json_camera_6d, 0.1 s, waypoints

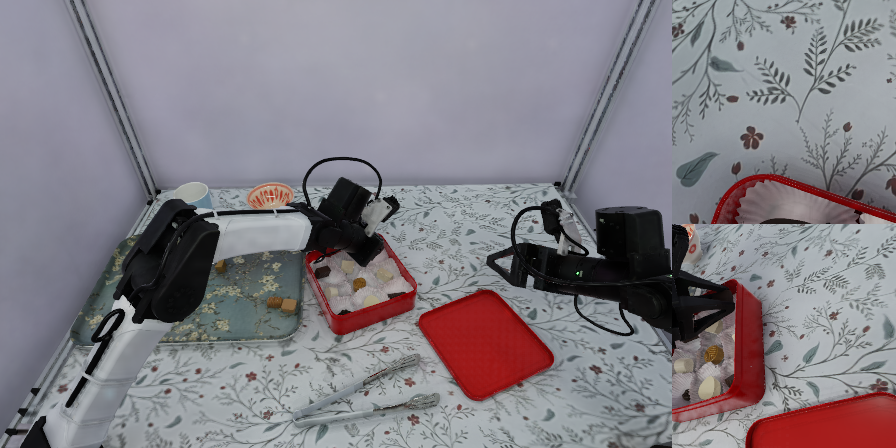R 300 69 680, -50 -5 87, 85 17 50, 92. L 84 45 872, 52 17 84, 62 59 -51, 33. Camera 667, -3 -75 -66
{"right": {"position": [0.300, 0.069, 0.680], "rotation": [0.175, -0.984, 0.042, 0.850, 0.172, 0.498], "gripper": 0.092}, "left": {"position": [0.084, 0.045, 0.872], "rotation": [0.580, -0.789, -0.202, 0.625, 0.590, -0.511], "gripper": 0.033}}

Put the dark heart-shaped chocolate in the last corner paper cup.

{"right": {"position": [0.301, 0.073, 0.678], "rotation": [0.102, -0.994, 0.043, 0.850, 0.110, 0.516], "gripper": 0.087}, "left": {"position": [0.083, 0.051, 0.875], "rotation": [0.585, -0.788, -0.193, 0.625, 0.589, -0.513], "gripper": 0.029}}
